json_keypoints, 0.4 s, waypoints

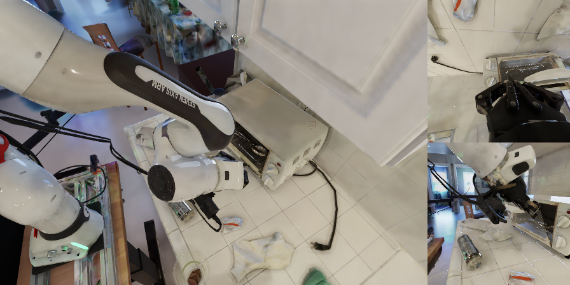R 547 -72 160, 69 27 -67, -26 96 12, 0. Camera 327 -380 755, 23 57 -79, 93 -37 0
{"arm": {"points": [463.4, -104.5, 240.4, 549.2, -81.6, 159.1, 544.0, -62.3, 161.5]}}

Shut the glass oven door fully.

{"arm": {"points": [516.5, -105.1, 247.0, 602.1, -69.7, 170.0, 593.2, -51.8, 171.1]}}
